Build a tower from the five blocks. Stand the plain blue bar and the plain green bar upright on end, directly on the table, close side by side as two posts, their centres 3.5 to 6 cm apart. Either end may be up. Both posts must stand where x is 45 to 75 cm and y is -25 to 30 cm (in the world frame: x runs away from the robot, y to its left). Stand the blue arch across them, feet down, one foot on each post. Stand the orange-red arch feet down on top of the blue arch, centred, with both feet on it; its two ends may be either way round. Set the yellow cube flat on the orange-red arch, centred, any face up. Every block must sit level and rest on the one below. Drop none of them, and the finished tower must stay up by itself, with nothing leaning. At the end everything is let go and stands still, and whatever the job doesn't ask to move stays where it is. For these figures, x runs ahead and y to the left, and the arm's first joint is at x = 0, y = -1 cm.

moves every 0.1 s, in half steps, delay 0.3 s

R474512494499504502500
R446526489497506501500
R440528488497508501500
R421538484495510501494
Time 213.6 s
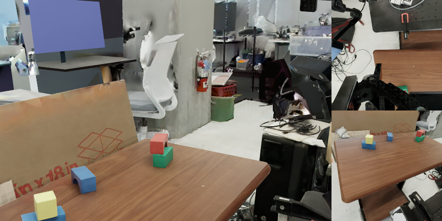C514 R555498389507598519443520420087e641417299

R410540484494512503494
R398540484492512505495
R410530487494510503500
R409530486494512503500
R404530485494512503500
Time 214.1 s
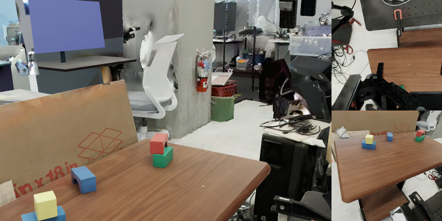C514 R546504386508598518440519423081e636413303

R396534483492514505500
R411530485492512505500
R409532486492512505494
R405534484492512505495
R397536481492514505495
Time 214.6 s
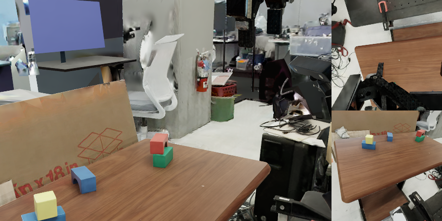C514 R531511383508598515435517426082e623408312

R411530482494512503500
R408534483492512505500
R403536482492512505500
R397538481491514507500
R411532482492512505500
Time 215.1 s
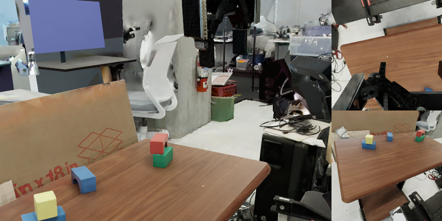C514 R518517381508599513430514430076e611406320

R408534483492512505494
R403536482492514505494
R396538480492514505495
R411534482492512505500
R408536483492512505500
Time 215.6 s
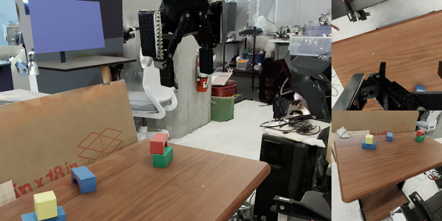C514 R506523378507599510427512433074e601406327

R404538485494512506500
R398540484494514506500
R411532485495512504500
R409536486496512502494
R405538488498512503494
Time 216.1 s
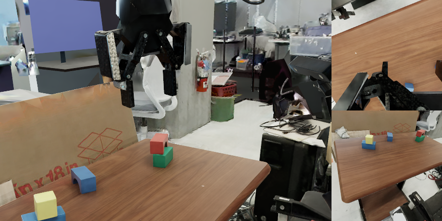C514 R491530375505600506422507438070e588409335

R398540488500512504495
R412534492500510504500
R411538494500510504500
R410538495500510504500
R410536495502510504500
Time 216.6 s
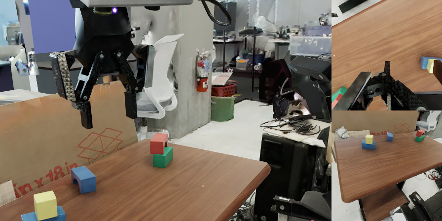C514 R477537371504600502418504443065e577414341

R414534496502508504500
R434524498502506504500
R443522501502506504495
R450516505503506502495
R455514506503506502495
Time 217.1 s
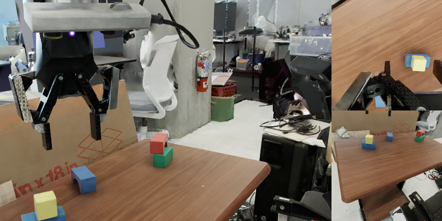C514 R465543368502600499415501447065e567420346

R458512505503504502500
R462512505503504502500
R465512507505504503500
R466510506506504501500
R466510506506504501500
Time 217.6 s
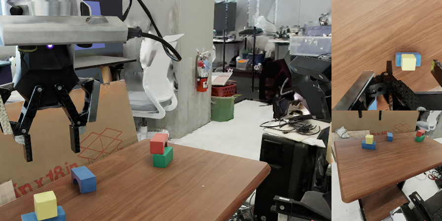C514 R460546367501600498414500449060e563424347

R468510507506504501500
R474506508
R479504511
R484502511
R486500512
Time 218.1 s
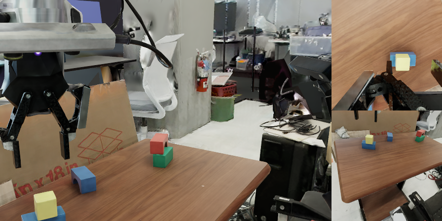C514 R456548366501600498413500451060e560426348

R488500512
R488500512
R488500509
R491500507
R495500504
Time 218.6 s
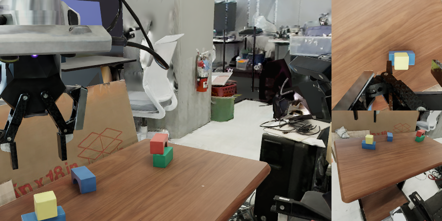C514 R455548367501600499413500451060e559427348

R499500502
hold
hold
hold
R503528506
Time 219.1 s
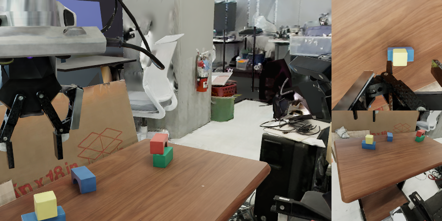C514 R454549368500600501412501452060e558428348

R503556515
R503560515
R499578513
R497586512
R496572507
R495560504498500503494
R492548502498500503494
R492526502499500502494
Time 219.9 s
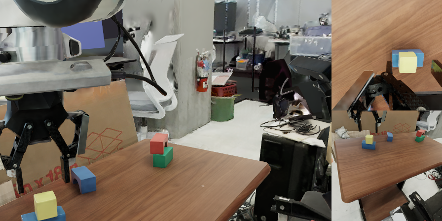C514 R455560370502600501412502452060e554432351

R492512502
R493502500
R495498501
hold
hold
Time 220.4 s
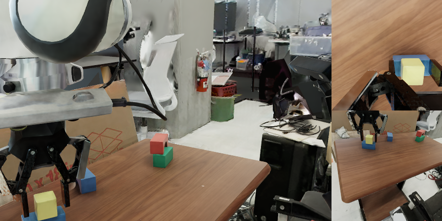C514 R455568371502600500412501452054e551436352

R500500500501500503460
R500500500501500503460
R500500500501500503460
R503500499500500500466
R505502499500500500472
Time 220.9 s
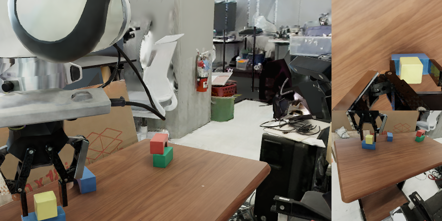C514 R454568371501600500412501452043e551436352

R505502499500500500472
R504502498500500500472
R504500498
R504500498
R504500498
R504500498
R505474499
R505448499
R525426533500512500490
R545408566500524500490
R563426586498530496490
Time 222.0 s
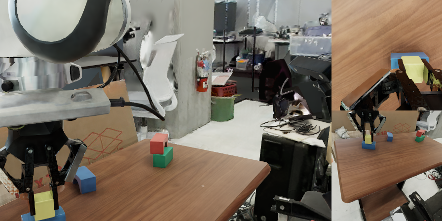C514 R454567371500600500412500452028e552435352

R573450589495534497490
R571474581492534498490
R551490551492526498490
R545500545491526499490
R540504547490528501490
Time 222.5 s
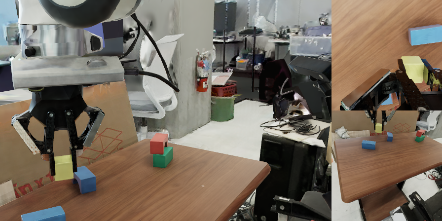C514 R460558385499600504407501463028e557430353

R543508558492530502490
R533504550494526503490
R531510553494526503490
R531516553492528505490
R533524559492530505490
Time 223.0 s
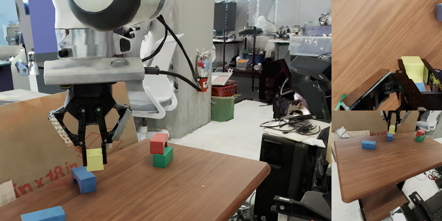C514 R470560399502600503402503480028e560430357

R524522549492524505490
R521530547491522504490
R515532541491522504490
R513532538492520505490
R506530536492518505490
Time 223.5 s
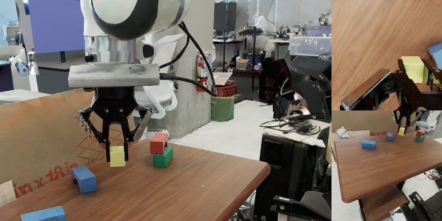C514 R478564410502600503400502494028e561431360

R501524531492516505490
R495516520494514503490
R489514514494510503490
R484514511494508503490
R481516509494508506490
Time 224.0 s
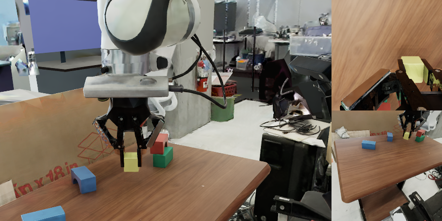C514 R483570417502600503400502502028e561433363

R481518509494508506490
R482520510494508506490
R484520511494506503490
R483516509494506503490
R481508509494506503490
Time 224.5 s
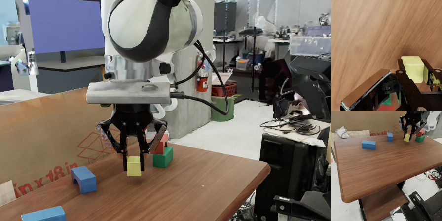C514 R484572418502600503400502505028e560434364

R479504508492506505490
R479500508494504506490
R480500507494504506490
R480500507494504503490
R483500506494502503490
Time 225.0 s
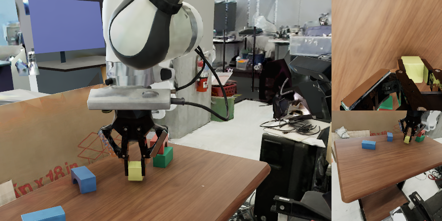C514 R484574418502600503400502505028e559436365

R489502503
R496502500
R500500496
R501498494
R501496494
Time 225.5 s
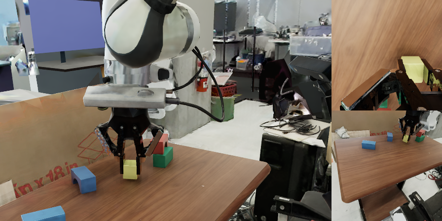C514 R481575420500600501400500508028e559437366

R501496494
R502496497
R504496498
R503496499
R503496499
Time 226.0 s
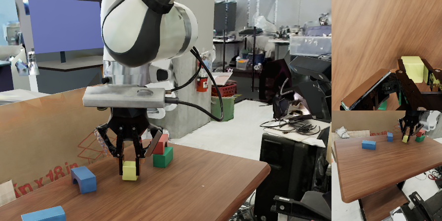C514 R481575419500600499400500507028e559437366

R503496499
R503496499500500500524
R503496499500500500524
R503496499500500500524
R504496498500500500515
R504498498
R504498498
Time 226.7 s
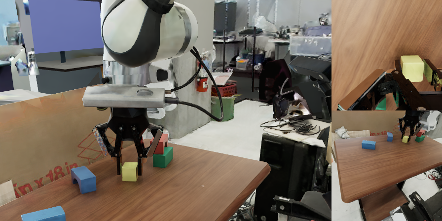C514 R481575419500600499400500507050e559437366

R504500498
R504500498
R504500498
R504500498
R504500498
hold
R501470498502500501507
R500438500502500501507
R509400512500502500507
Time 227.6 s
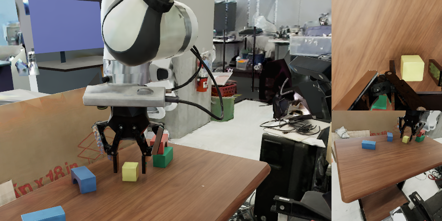C514 R481574419500600499400500507052e560436366

R516370524
R535368551500506500500
R547380574502508501500
R553422587502510501500
R551462586501510498500
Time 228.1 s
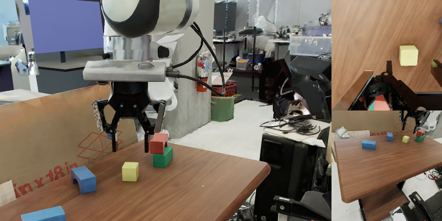C514 R482561421500600499400500508060e563431364

R540492577501508498500
R525504564501506498500
R508506546
R496516537
R491524532
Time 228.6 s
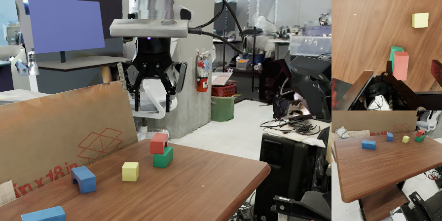C514 R494547435500600499401500513060e572425363

R489532531
R490534533
R489534535502502501500
R485532537
R484532539
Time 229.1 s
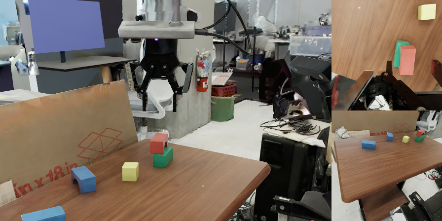C514 R496548437500600499401501514060e572425364

R482530538
R480526537
R480522534
R479518532
R477514531
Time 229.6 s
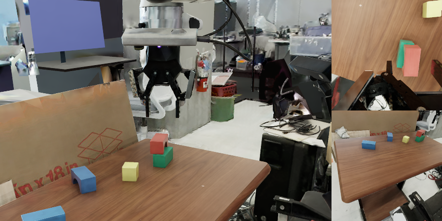C514 R498552438501600498401501514060e571427366

R478514529
R478514529
R482514527
R486512520
R489508510
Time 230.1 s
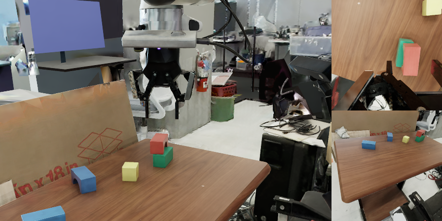C514 R497552439500600498401501514060e571428367

R495502501
R498496496
R501492494
R503492495
R505494496
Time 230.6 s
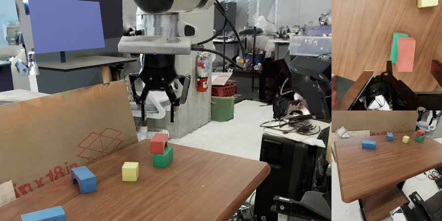C514 R495555443500600500401500515060e569431369

R506494497
R506494497
R506494494
R506494494
R506496494
R507500492
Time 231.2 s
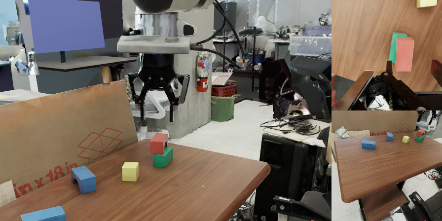C514 R494554443500600500401500514060e568431368

R507502492
R507502492
R505500496
R502500497
hold
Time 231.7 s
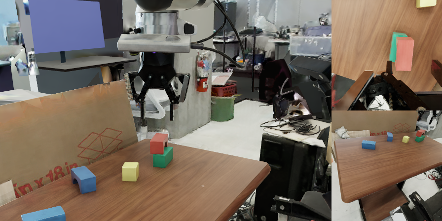C514 R495554442500600500401500514060e569430368

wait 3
R500524500
R501546498
R500566500
R495580504
R492576509502502501494
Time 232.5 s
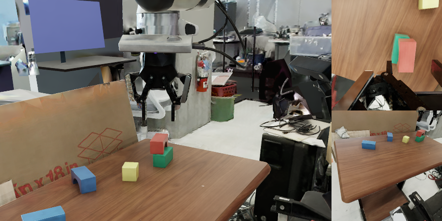C514 R496554441500600500401500514060e569430368

R490568513502502501494
R487546513502502501494
R486528515
R485514517
R484510519
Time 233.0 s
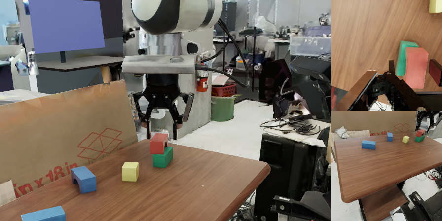C514 R497565440501600498401501514053e567433370

R484510519
R485510517
R489510514502500501460
R492510509502500501460
R497506505500500500460
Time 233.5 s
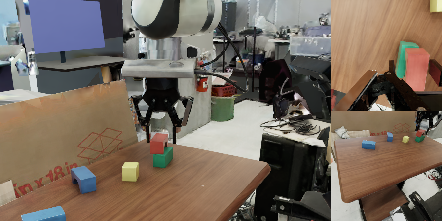C514 R497566440501600499401501515053e566434371

R499502502500500500466
R501500498500500500471
R502500497500500500471
R502500497500500500471
R502500497
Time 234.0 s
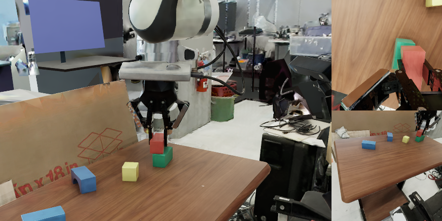C514 R495567442500600500401500515029e565436371

R502500497
R502500497
R502500497
R502478497
R502454497
R510426471
R518400446499502497490
R529416415499504497490
R542442393498506496490
R549472385498504496490
R553504390499504497490
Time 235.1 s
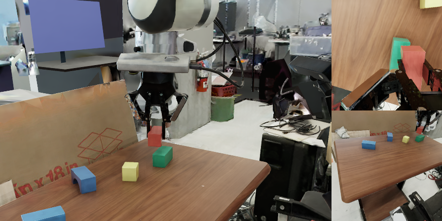C514 R494560440499600501401499516029e567432368

R547522400500504500490
R545532408
R539536423502504501490
R530532437
R525526450
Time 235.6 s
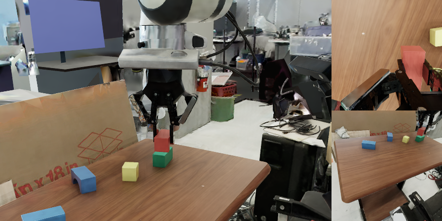C514 R499561423501600499402501519029e570425361

R521518461
R517514471
R512506479
R508506486
R506508490
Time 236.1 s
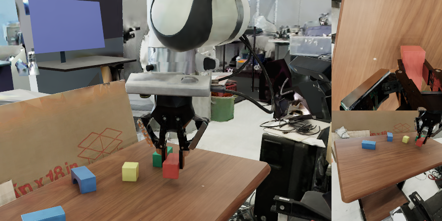C514 R503569413500600499402501521029e570424359

R505510491
R504514493
R504518493
R503516495
R503510495
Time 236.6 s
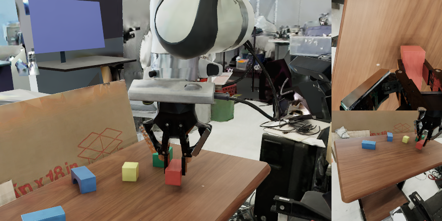C514 R504571411500600499402500521029e569424359

R503504495
R502498497
R502496497
R502496497
R502496497
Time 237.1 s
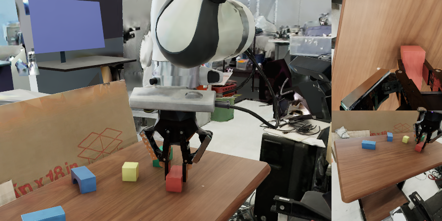C514 R504574411500600499402500521029e568426360

R502496497
R504496498
R504494498
R505494499
R505494499
R505494499
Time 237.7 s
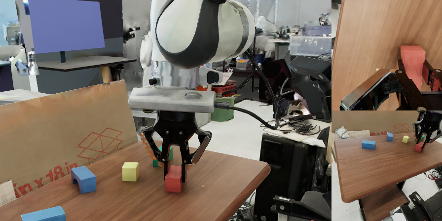C514 R504574411500600499402500521029e568426360

R505494499
R503494499
R502496501
hold
hold
hold
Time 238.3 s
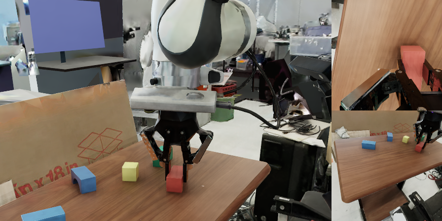C514 R504574410500600500402500520029e568425360

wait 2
R499504502
R499508502
R499508502
R499508502
R499508502500502500523
R499508502500502500523
R497508501500500500523
R497508501500500500514
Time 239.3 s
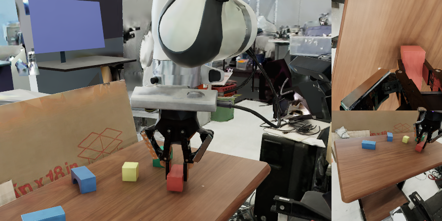C514 R505574410500600500402500521029e569425360

R497506501
R497506501
R496504502
R496502502
R496500502
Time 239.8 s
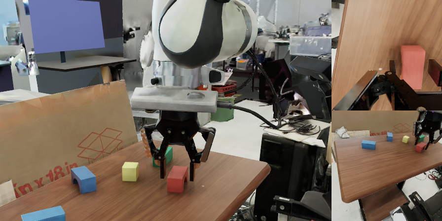C514 R505574410500600500402500521052e569425360

R496500502
R496500502
R496468502500500500508
R496436502500500500508
R486398492493506500507
R483364478485512503500
R469370458474522505500
